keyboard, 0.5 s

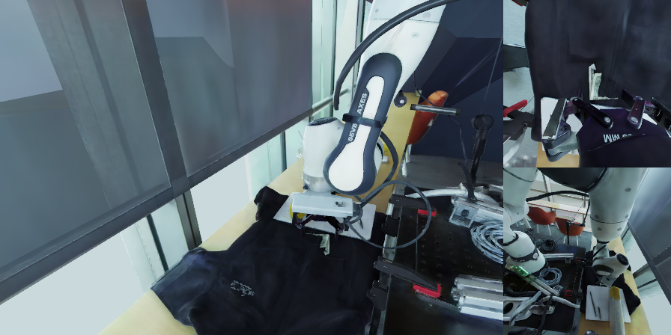R 151 492 562, 0 100 -1, -95 0 30, 89. Camera 515, -4 41 91, 100 9 0

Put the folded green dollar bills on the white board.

-
